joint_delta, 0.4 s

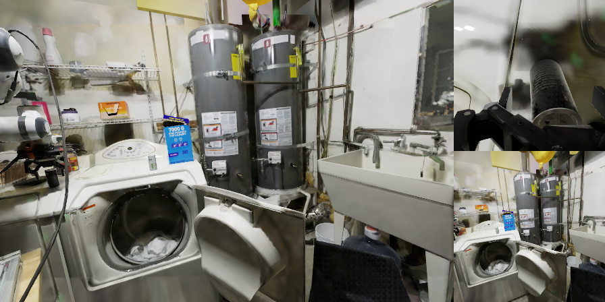R joints 76 45 2 -86 -2 145 1, 166 755 40, 5 23 -97, -98 20 0, 83. Camera 185 -467 256, 68 71 -16, 71 -70 -7

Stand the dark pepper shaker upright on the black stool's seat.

R499502500498501518499500
